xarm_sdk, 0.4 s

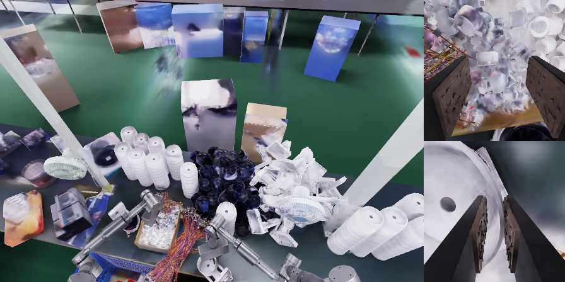R 250 -13 88, -18 -7 -98, 28 -96 2, 12. L 463 314 151, -1 0 -100, -92 39 0, 44. Camera -66 -12 1433, 66 0 -75, -2 -100 -2
right.set_servo_cartesian([250.2, -13.3, 87.6, 178.9, 11.2, 16.2])
right.set_gripper_position(130)
left.set_servo_cartesian([462.5, 314.4, 151.2, 179.8, -0.3, -112.7])
left.set_gripper_position(476)

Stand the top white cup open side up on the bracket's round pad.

right.set_servo_cartesian([250.6, -12.9, 83.4, 178.8, 11.3, 15.9])
right.set_gripper_position(0)
left.set_servo_cartesian([462.5, 314.3, 151.2, 179.7, -0.4, -112.5])
left.set_gripper_position(470)
